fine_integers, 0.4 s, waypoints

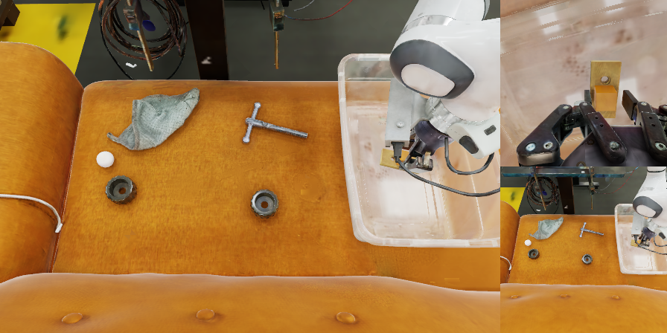R 406 438 41, -5 1 -100, -96 26 5, 45. Camera 730 95 657, -44 0 -90, 1 100 0
40623,43777,4060,18847,-24704,-581,4549

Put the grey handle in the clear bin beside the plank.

40955,42604,10826,18826,-24643,-632,4490
